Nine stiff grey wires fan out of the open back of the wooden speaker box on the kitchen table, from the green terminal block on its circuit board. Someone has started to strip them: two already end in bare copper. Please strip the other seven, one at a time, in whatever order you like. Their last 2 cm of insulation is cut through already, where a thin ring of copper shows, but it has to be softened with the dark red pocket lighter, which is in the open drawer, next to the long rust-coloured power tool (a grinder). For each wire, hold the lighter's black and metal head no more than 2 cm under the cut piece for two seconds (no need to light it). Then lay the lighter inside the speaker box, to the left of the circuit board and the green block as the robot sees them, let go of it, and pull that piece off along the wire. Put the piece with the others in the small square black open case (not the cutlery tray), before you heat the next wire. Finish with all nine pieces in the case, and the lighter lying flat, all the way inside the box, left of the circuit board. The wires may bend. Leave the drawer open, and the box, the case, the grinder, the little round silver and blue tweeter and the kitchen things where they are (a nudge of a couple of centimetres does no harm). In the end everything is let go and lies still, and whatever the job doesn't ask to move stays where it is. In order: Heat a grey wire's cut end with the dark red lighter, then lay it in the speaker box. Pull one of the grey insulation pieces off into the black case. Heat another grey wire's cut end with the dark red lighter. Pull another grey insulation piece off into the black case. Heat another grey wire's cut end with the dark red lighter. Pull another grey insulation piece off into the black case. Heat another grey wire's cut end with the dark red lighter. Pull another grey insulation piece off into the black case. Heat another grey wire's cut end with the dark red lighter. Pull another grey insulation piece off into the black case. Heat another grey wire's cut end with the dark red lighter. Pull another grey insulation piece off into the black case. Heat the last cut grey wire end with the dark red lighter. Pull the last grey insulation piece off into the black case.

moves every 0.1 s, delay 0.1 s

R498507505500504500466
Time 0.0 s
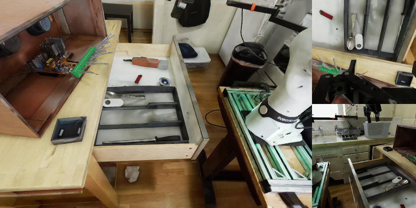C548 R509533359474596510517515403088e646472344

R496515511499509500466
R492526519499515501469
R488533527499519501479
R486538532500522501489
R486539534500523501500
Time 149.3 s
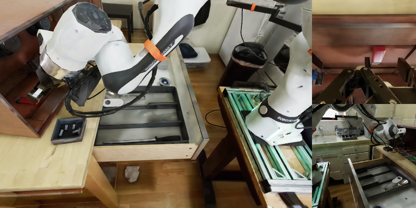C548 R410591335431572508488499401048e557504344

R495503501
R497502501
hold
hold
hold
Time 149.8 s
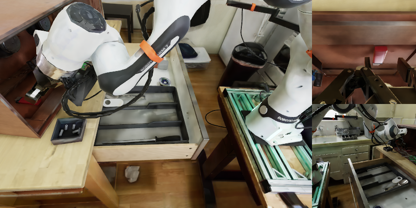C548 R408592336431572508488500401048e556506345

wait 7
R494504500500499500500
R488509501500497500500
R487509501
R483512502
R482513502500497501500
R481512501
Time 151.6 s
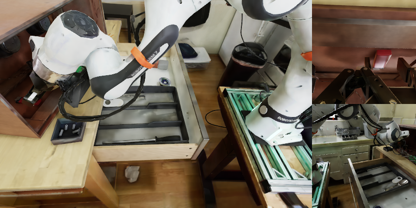C548 R402597336431573506492500400048e552513347

R488508500
R489508500
R491506500
R493504500
R494503500
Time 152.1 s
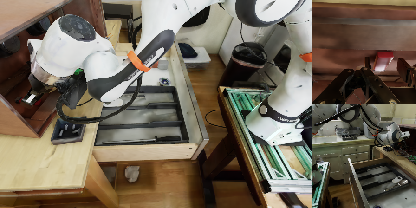C548 R400599336431572506492500400048e550516347

R495502500
R496502500500499500460
R497502500500500500460
R498501500500500500460
R499500500500500500464
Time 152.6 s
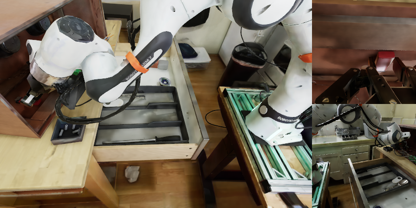C548 R399600337431572506492500400031e549518348

R500500499500500500474
R501500499500500500477
R501500500500500500477
R501500500500500500477
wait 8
R503493500
R506486499
R518480499
R530475498
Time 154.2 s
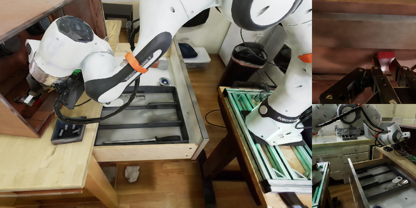C548 R399599337431572505492500400023e550517348

R542472499
R549469501
R557462507
R563454512
R568449517
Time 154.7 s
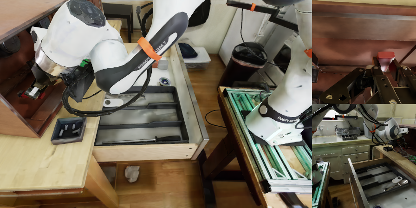C548 R408589336431572505494500400023e557505347

R571447520
R557462515
R554471515
R551479515499499498490
R550481517
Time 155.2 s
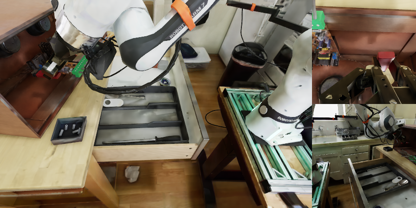C548 R425574342431572506492501400023e573487349

R550483524499499497490
R550484528500499497490
R550487529500499496490
R550491531501500496490
R550494532501500495490
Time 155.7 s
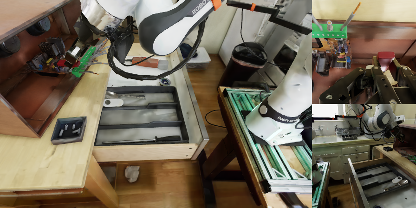C548 R438569351434575504492499400023e585479353

R548496532501500495490
R548497533501500495490
R548497534502500495490
R548498534502500494490
R548497535503500494490
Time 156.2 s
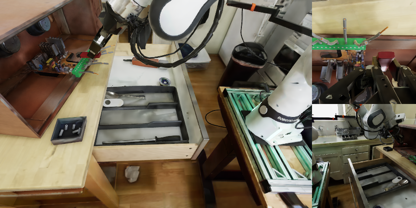C548 R452569363438578503493498400023e595475352

R547496535503500494490
R546496534502500495490
R545498534502500495490
R545501535502500495490
R544503535502501494490
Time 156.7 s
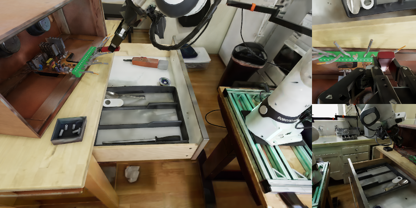C548 R465569375443582502493498400023e603471348

R538513531502501495490
R532523526502501496490
R522532517501501497490
R514537511
R505532508
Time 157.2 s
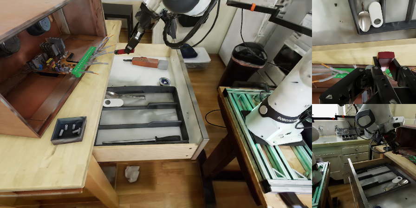C548 R476577384448585502494499400023e606471347

R501526507
R498515506
R497506505502501502490
R497500504502501503490
R498497503502501503490
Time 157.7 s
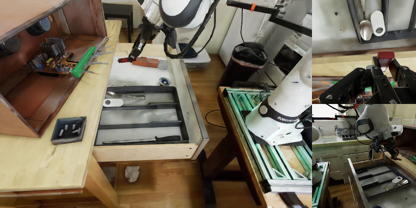C548 R478585385449586502493499400023e602472351

R492496503
R486495504
R479495504
R473495505
R477497506
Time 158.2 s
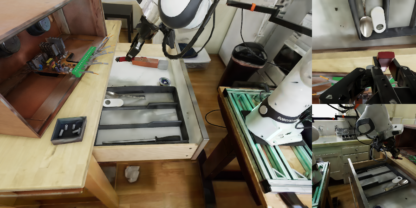C548 R475584385448585503494500400023e601472351

R478498507
R479498507
R480496506
R483497505
R484494505
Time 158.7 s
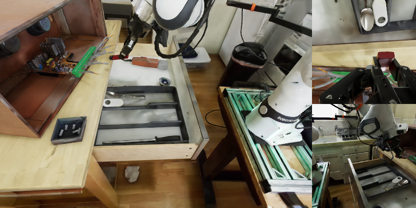C548 R469583385447585504494500400023e598474354

R483492505
R486492505
R489494504
R493497504
R495498504
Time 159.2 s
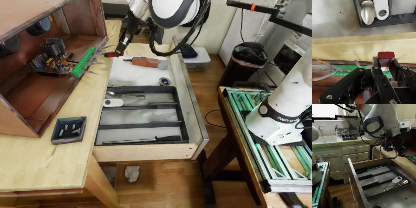C548 R465580386446584504494501400023e596474355

R497499503
R497500503
R498500503
R498500503
R498499503
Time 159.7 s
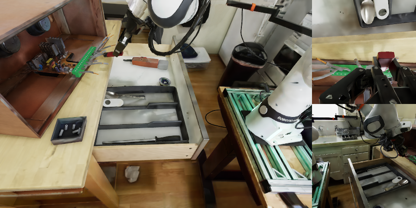C548 R464580386446584504493501400023e596475356

R498499502
hold
hold
hold
hold
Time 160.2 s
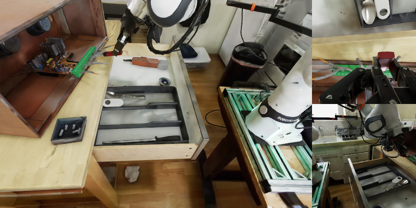C548 R463580387447585504492500400023e596475356

hold
hold
hold
hold
hold
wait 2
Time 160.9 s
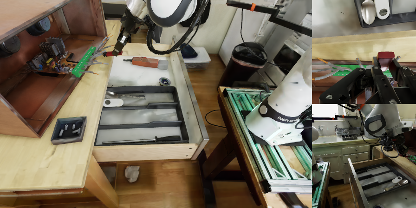C548 R463580387447585504492500400023e596475356

hold
hold
hold
hold
hold
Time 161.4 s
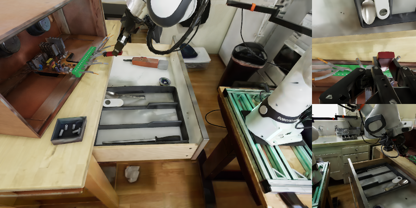C548 R463580387447585504492500400023e596475356

hold
hold
hold
hold
hold
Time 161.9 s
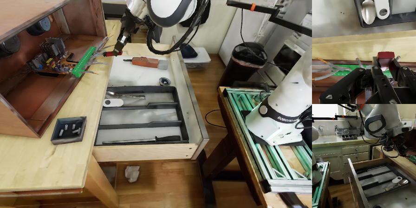C548 R463580387447585504492500400023e596475356

hold
hold
hold
hold
hold
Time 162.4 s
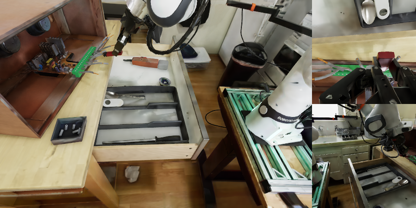C548 R463580387447585504492500400023e596475356

R510501500
R520501499
R534502498
R546500497
R542486498
R535473499
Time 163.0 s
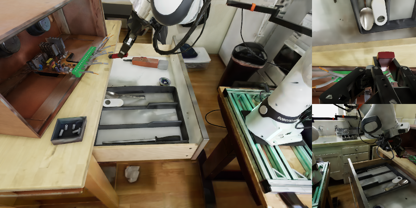C548 R470582386448585503493498400023e599473353

R519462494
R507458489
R493468480501500502490
R482479473500501503490
R474491468500501504490
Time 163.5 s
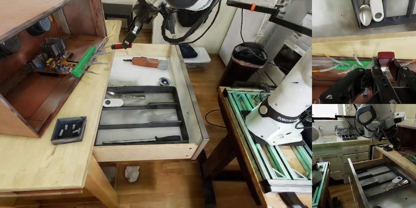C548 R473569382446584504493501400023e607470345

R468498467499501504490
R462501467499501506490
R458503467499501507490
R457504467499501507490
R456504466498501507490
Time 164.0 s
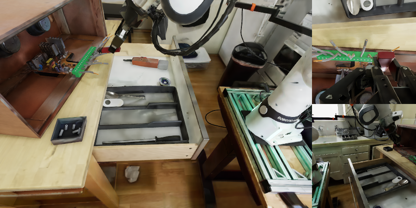C548 R464568369443582506493502400023e604471346

R455503466498501507490
R455503467498501507490
R455503466498501507490
R455503465497501507490
R455503464497500507490
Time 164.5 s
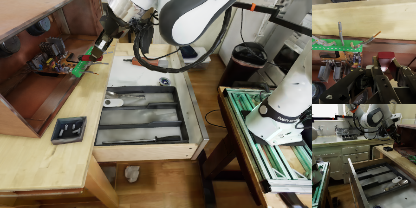C548 R452569357438578507492503400023e595474350

R453506465498500506490
R452509467498500506490
R451511468498500506490
R450518472498500505490
R450523475498500505490
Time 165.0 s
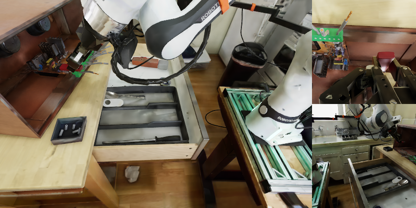C548 R439571345434575507492502400023e584480349

R450526477498499504490
R450530481498499504490
R450532483499499504490
R451534486499499504490
R450534487499499503490
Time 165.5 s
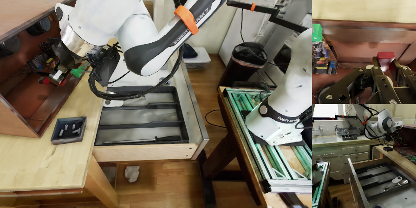C548 R425580339433574507491502400023e570489347

R449533487498499503490
R450531489498499503490
R452526492499500503490
R456521494
R461516495
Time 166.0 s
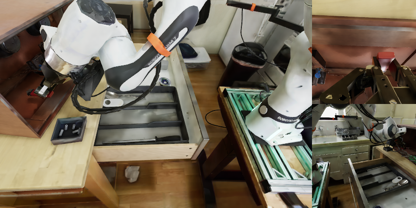C548 R412591337432573507492502400023e559502346

R471510495
R476510495
R480510495
R483511495
R484512495
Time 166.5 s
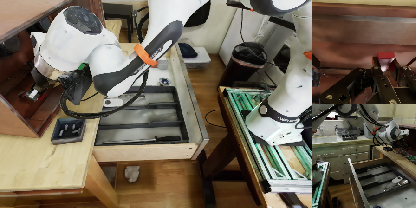C548 R404594338431572508491502400023e553510346

R487510495
R489511495
R490511495
R491512495
R492511495
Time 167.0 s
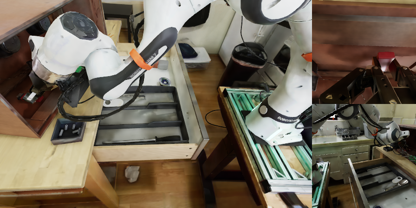C548 R401597338431572508491502400023e551514346

R493509495
R494506495
R494504495
R495504495
R496504495
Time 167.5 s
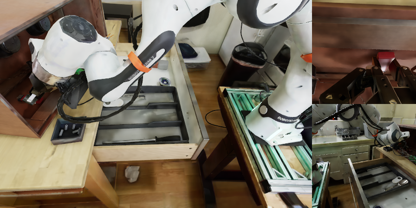C548 R400599337431572507491502400023e550516346

R497503497
R498502498
hold
R500499501500500500523
R501499501500500500523
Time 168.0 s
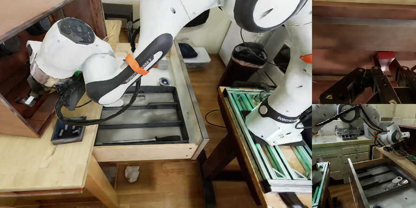C548 R399600336431572506492501400023e550517346

R501499501500500500523
R502500501500500499516
R502500501500500499507
hold
hold
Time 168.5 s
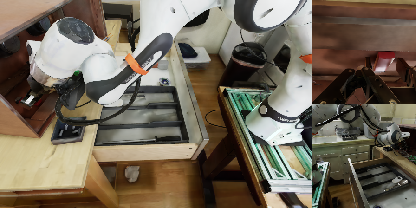C548 R399600336431572506492501400046e550517346

hold
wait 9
R509494499
R516488499
R528480498
R537473498
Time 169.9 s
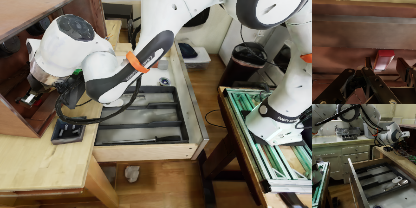C548 R400598336431573506492501400046e551514346

R547461502
R554453507
R559446512
R561444516
R563449526498501499481
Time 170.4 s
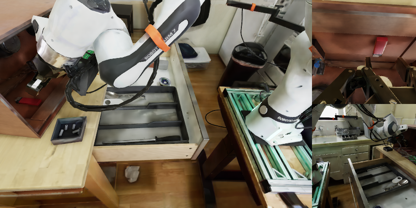C548 R413583337432573507493502400046e562498346

R563455533498500496481
R556472539498500493483
R548485543499500491493
R539494542499500491500
R532501542499500490500
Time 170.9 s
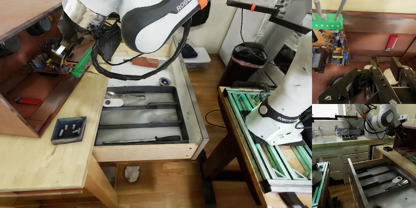C548 R431568350436577506492501400027e579483352

R527503543499500490500
R524503544499500490500
R523501545499500491500
R522501546499501491500
R520500545499501491500
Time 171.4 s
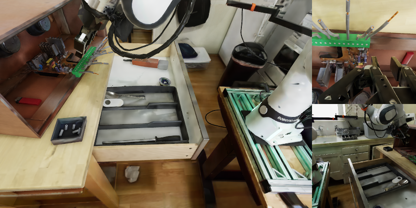C548 R441570366448585504493501400027e585480357

R513498533499501494500
R509496529499501495500
R506496526499501495500
R505496526498501496500
R504496525499502496500
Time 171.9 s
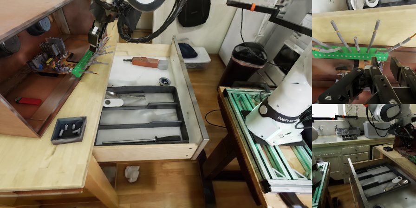C548 R448571377457590504494501400027e587479359

R502496523499502497500
R501496520
R499496518499502499500
R497497515
R497497515
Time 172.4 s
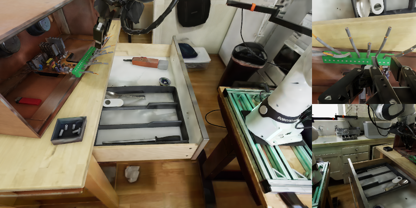C548 R451571383461592503494501400027e588479360

R497497515499502499500
R498497516
R497497516
R495497514
R494497512
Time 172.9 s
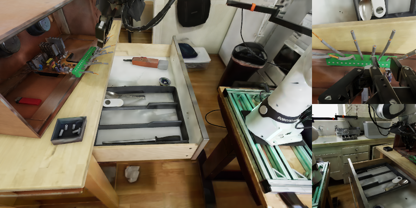C548 R452571385463593503494501400027e588479361

R494497510
R494497510
R494497510
R494498509
R495500506
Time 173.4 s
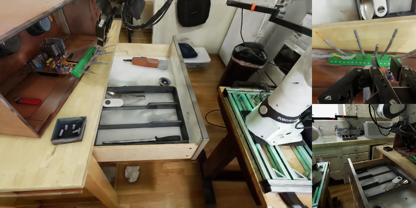C548 R452570387463593503493501400027e588479361

R496502503
R497502500
R498502499
hold
hold
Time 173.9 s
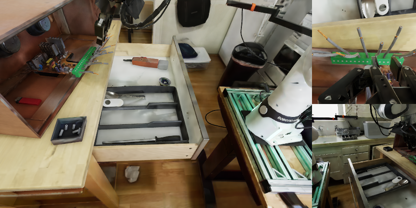C548 R451571388463593503493500400027e587480362

hold
hold
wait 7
R504506501
R506514500500499500500
R507520500
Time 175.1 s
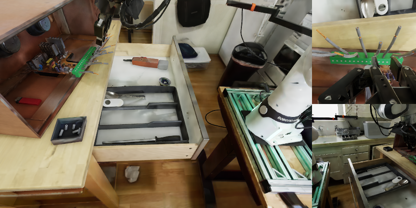C548 R451571387463593503493500400027e587480362

R507525500
R504525501
R502525502
R501522502
R500520502
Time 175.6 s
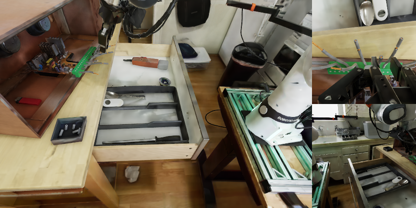C548 R453578387464593502493499400027e586481363

R500514502
R500509501
R500506502
R500504502502498501500
R500504502502498501500
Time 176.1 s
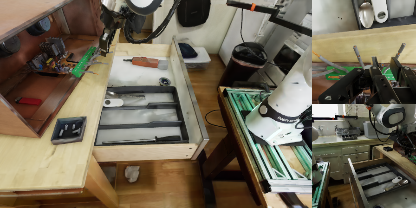C548 R453582387464593501492498400027e585482363

R500504502502498501500
R500504502502498501473
R500504502502499500473
R500503502502499500476
R500501501501499500486
R500500500500500500494
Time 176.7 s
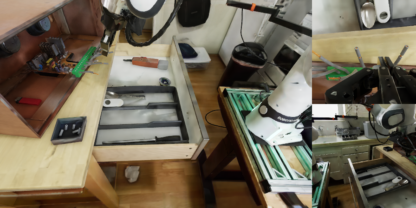C548 R453583387463593502494500400006e585482363

R500500500500500500494
R505498500500500500494
R509496500
R514494499
R518492499
R522490499
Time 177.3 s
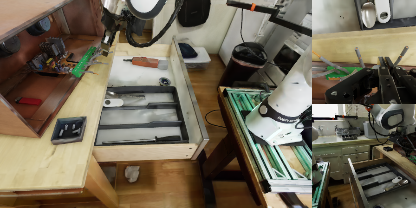C548 R453583387463593503494501400006e585481363

R524488498
R529485498
R534483498
R533483487498500500494
R531484477499498500494
